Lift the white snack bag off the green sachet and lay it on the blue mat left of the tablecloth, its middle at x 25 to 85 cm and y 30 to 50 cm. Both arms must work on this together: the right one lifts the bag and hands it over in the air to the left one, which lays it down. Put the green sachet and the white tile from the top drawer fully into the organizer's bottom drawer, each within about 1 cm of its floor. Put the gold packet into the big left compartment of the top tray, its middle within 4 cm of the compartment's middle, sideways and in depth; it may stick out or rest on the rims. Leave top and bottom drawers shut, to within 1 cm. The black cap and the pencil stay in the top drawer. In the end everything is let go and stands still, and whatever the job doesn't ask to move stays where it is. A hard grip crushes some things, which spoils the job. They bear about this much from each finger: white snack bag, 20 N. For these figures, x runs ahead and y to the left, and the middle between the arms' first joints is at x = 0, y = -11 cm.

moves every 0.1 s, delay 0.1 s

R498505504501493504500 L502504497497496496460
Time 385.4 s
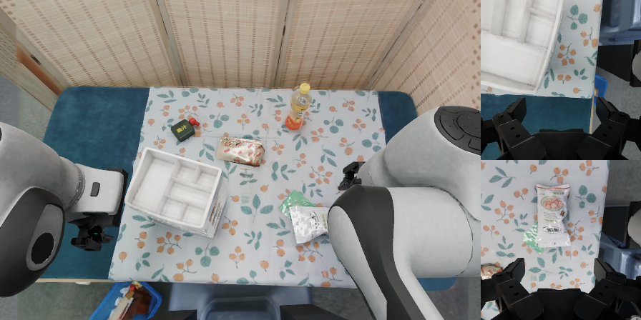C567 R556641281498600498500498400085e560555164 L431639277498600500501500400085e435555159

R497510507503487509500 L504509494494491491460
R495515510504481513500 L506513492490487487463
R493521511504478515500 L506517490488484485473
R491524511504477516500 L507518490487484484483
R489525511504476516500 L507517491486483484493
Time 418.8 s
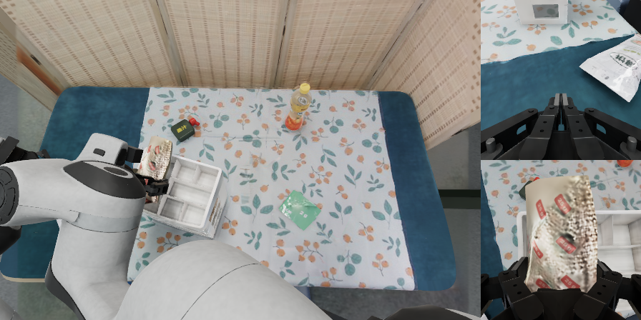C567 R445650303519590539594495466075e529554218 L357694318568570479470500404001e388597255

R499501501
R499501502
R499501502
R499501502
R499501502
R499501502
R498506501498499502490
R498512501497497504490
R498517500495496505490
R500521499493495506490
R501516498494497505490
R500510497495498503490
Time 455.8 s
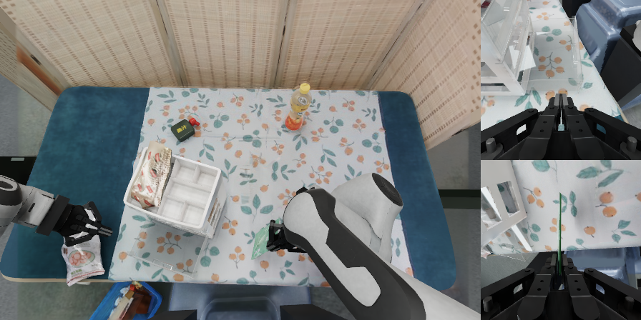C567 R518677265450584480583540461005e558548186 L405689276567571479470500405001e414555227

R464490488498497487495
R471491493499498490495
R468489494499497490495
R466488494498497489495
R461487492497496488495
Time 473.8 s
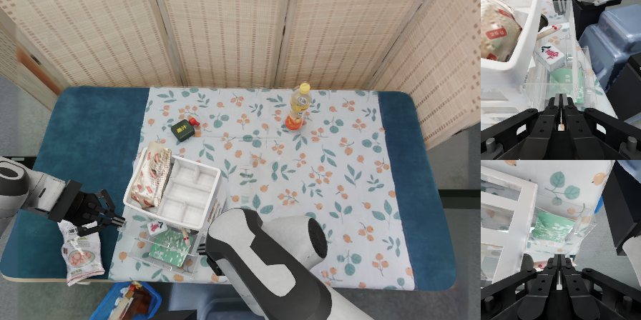C567 R473677262430572499504502400001e553547197 L419676279570569478471499404001e421551218

R486498462497487501499 L489503458502503503499
R491498474497491501499 L493503471502503503499
R508498479497495501499 L485503487502503503499
R522498479497497501499 L474504497502504503499
R518498470497494505499 L475493501506509507499
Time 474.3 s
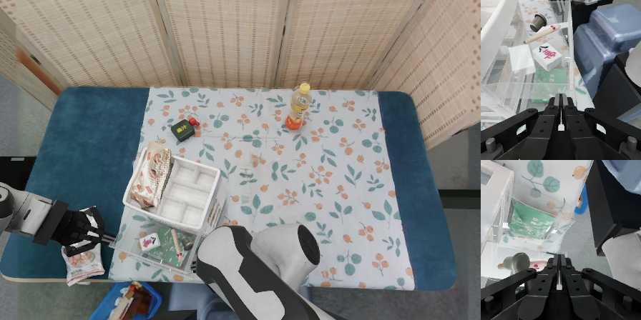C567 R471677253431572491516502401001e555547194 L415676269569569479472499404001e422549211

R510496461496492509499 L478482503510515511499
R499496455496489512499 L486473504512519514499
R493496454496488513499 L494466504514522516499
R483496463496489513499 L502468503516523518499
R476496473496489513499 L507472500516523519499
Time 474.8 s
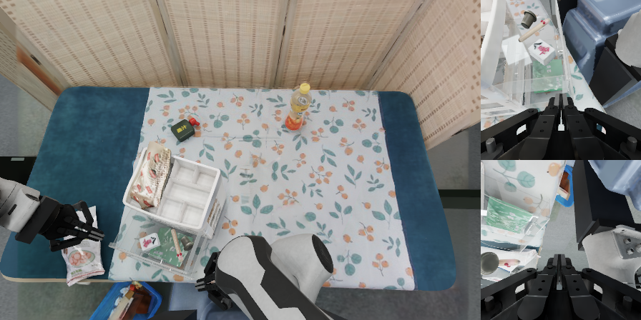C567 R473677240426564480526500403001e558547190 L410667272556580477455506411001e426547203

R471497488497491511499 L514482495517522519499
R467499499496493510499 L518490491517522519499
R473501503496495507499 L522498488517521518540
R480503503496497505499 L522503487515519517540
R488505501497498503499 L519505488514517515540
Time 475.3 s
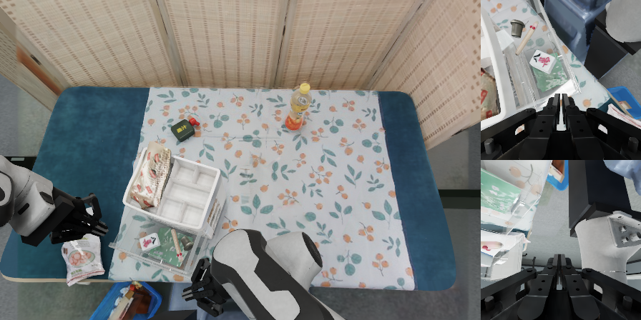C567 R465675238422557474533501406001e555547194 L418660273535591480434510425014e434547187

R492504498498498503499 L509506490510512512540
R493502497498499503499 L505506491509510510530
R494501497498499503499 L502507493508509510521
R495501498 L503507494507509509512
R496501498 L504507495507509509500
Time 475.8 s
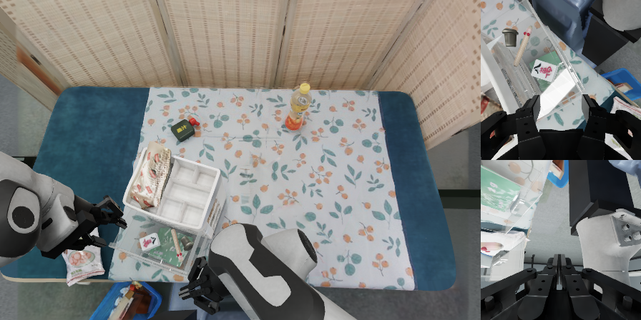C567 R464676238421555472534501406001e553547198 L423660271527595485427510433052e438549177

R497501499 L504506495507509509500
R498501499 L503506496507508509500
L502506496507508509500
L499506496506507508500
L496506497505505507500
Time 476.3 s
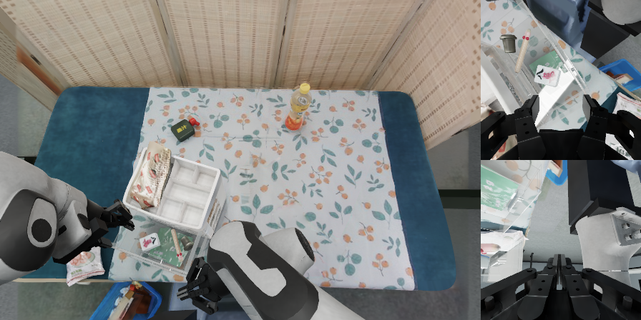C567 R463676238421554471534500406001e552547200 L427660270521597488422509438053e440550172

L494505497504504506500
L493505498503504506500
L493506499503504506500
L493506499503503506500
L495505499502503504500
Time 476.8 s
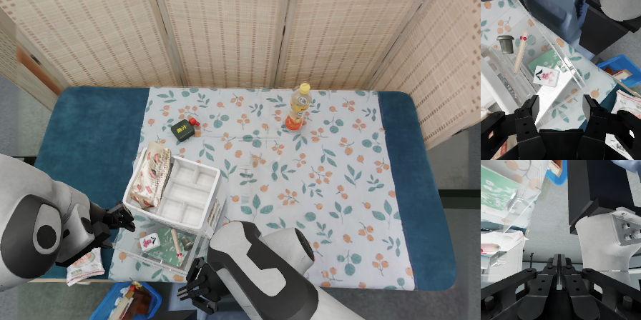C567 R463676238421554471534500406001e552547200 L427661270517598489420508441053e440551169

L496503498502502503500
L497501499
hold
hold
hold
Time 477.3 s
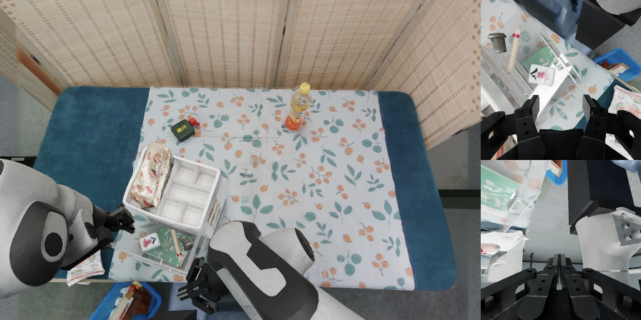C567 R463676238421554471534500406001e552547200 L426662269514599491419507442053e441551168

hold
hold
hold
hold
hold
hold
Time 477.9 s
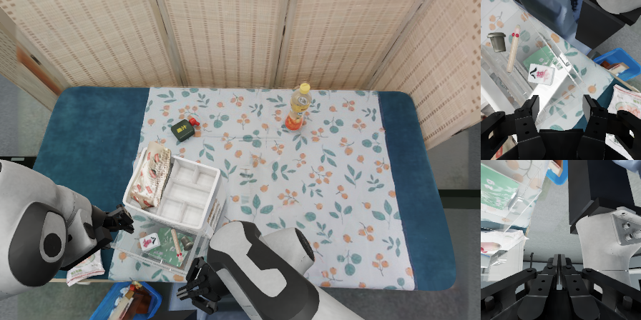C567 R463676238421554471534500406001e552547200 L426662269514599491419507442053e441552167

hold
L508502501502506502500
L515504501504512504500
L521506500507517506500
L526506499508519507500
L527506497509520508500
L526505496510521508500
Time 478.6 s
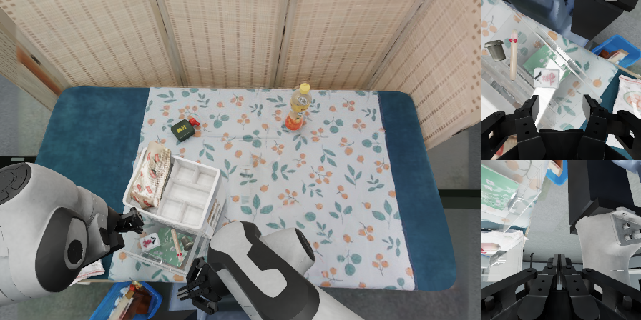C567 R463676238421554471534500406001e552547200 L431664271507600494410504456053e442552166

L521511496509517506500
L516517496507513505500
L509521496505508503500
L505522497503504501500
L503522498
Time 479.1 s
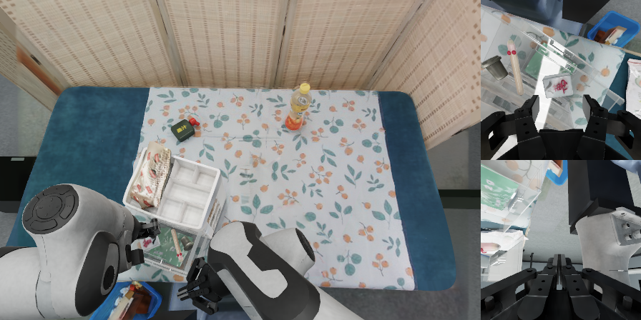C567 R463676238421554471534500406001e552547200 L437669270499600502404500473053e441554162

L503522500
L505522500
L506523501
L506517501
L506511501
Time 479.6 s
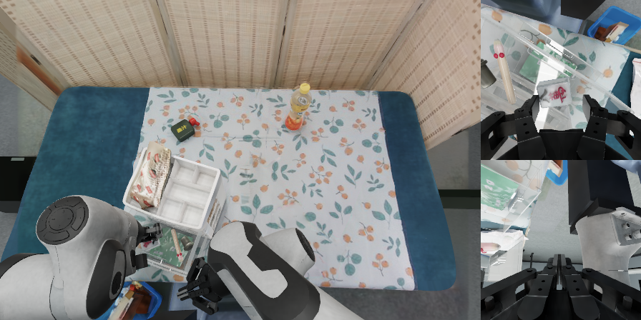C567 R463676238421554471534500406001e552547200 L436676270499600503403500474053e440552166

L506507500499500499460
L505506499499500499460
L505505499498500499460
L505505498498500499460
L504504498498500499470
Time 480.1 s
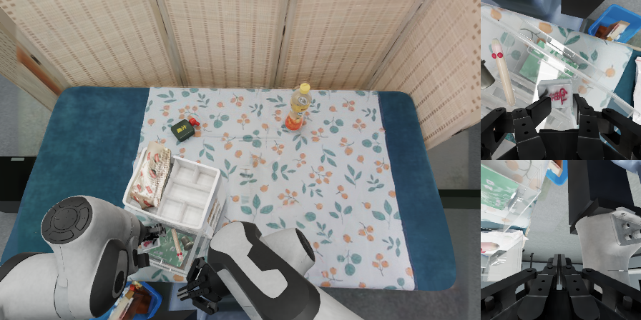C567 R463676238421554471534500406001e552547200 L437677270499600503403500475025e440551168

L504503499499500499479
L504502499499500499489
L504501500
L503501500
L503501500
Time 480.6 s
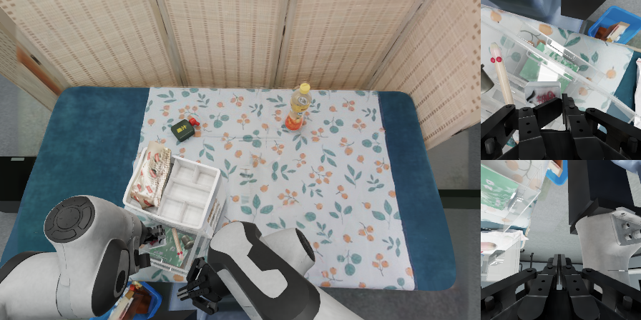C567 R463676238421554471534500406001e552547200 L437678270499600503403500475003e440551169

L502501500
hold
hold
hold
hold
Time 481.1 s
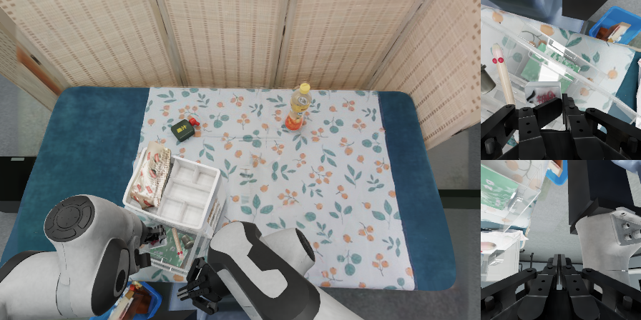C567 R463676238421554471534500406001e552547200 L438678270500600502403500475003e439551169

hold
L500485499
L500471500
L500456499
L498444500
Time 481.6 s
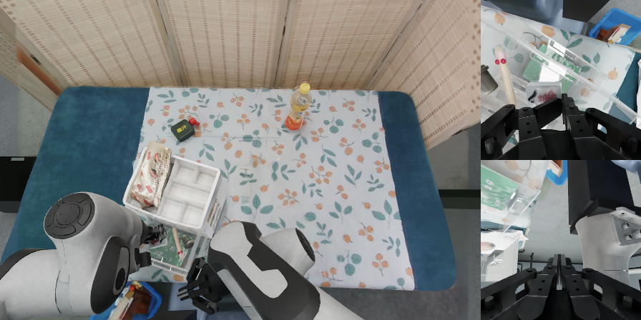C567 R463676238421554471534500406001e552547200 L438676270500600501403500475003e439551168

L486441498500499495497
L473443494499499490497
L474458493499500492497
L478473494500502495497
L486484495
